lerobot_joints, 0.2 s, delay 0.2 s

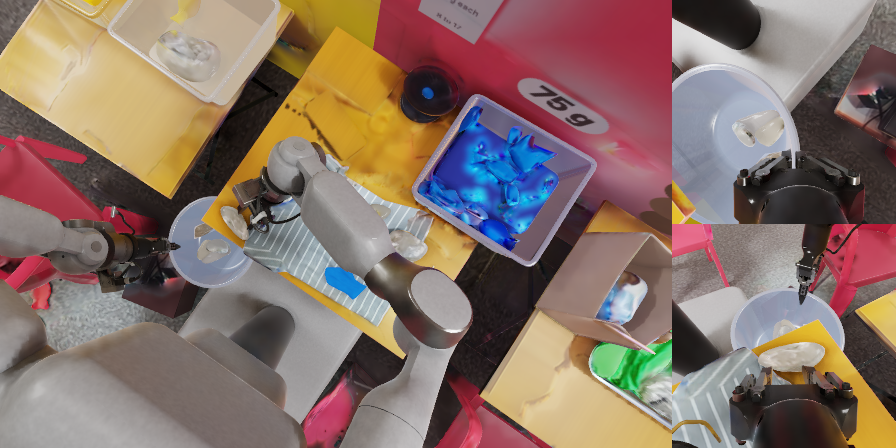R joints -6 90 -66 66 3 4 -69, 227 200 19, -51 24 -82, 43 90 0, 40. L joints 36 -10 85 -108 47 19 3, 62 330 -82, 17 -20 -96, -65 71 -26, 4. Camera 298 -25 972, 5 4 -100, 57 -82 0
{"right_j1.pos": -5.8, "right_j2.pos": 90.5, "right_j3.pos": -66.5, "right_j4.pos": 65.9, "right_j5.pos": 3.5, "right_j6.pos": 3.7, "right_j7.pos": -69.3, "right_grip.pos": 45, "left_j1.pos": 35.9, "left_j2.pos": -10.5, "left_j3.pos": 84.9, "left_j4.pos": -107.9, "left_j5.pos": 46.8, "left_j6.pos": 18.5, "left_j7.pos": 3.0, "left_grip.pos": 4}

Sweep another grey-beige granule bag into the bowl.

{"right_j1.pos": -10.1, "right_j2.pos": 89.8, "right_j3.pos": -65.7, "right_j4.pos": 68.5, "right_j5.pos": 5.2, "right_j6.pos": 0.7, "right_j7.pos": -65.8, "right_grip.pos": 45, "left_j1.pos": 35.9, "left_j2.pos": -10.5, "left_j3.pos": 84.9, "left_j4.pos": -107.9, "left_j5.pos": 46.8, "left_j6.pos": 18.5, "left_j7.pos": 3.0, "left_grip.pos": 0}
